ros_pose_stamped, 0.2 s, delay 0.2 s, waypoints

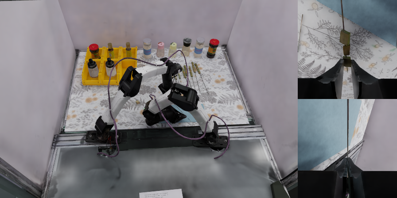R 138 -155 47, 53 -73 -43, 27 -34 90, 1. L 288 -49 54, -20 -14 -97, -59 81 0, 13. Camera -593 17 1155, 61 3 -79, 4 -100 0
right_pose: {position: {x: 0.1381, y: -0.1548, z: 0.0466}, orientation: {x: 0.802, y: 0.269, z: 0.161, w: 0.508}}
right_gripper: {position: 0.0009}
left_pose: {position: {x: 0.2877, y: -0.0485, z: 0.0537}, orientation: {x: 0.305, y: -0.944, z: 0.038, w: 0.119}}
left_gripper: {position: 0.0130}

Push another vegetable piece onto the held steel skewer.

right_pose: {position: {x: 0.1374, y: -0.1550, z: 0.0464}, orientation: {x: 0.803, y: 0.272, z: 0.154, w: 0.508}}
right_gripper: {position: 0.0000}
left_pose: {position: {x: 0.2684, y: -0.0654, z: 0.0537}, orientation: {x: 0.289, y: -0.949, z: 0.034, w: 0.122}}
left_gripper: {position: 0.0107}
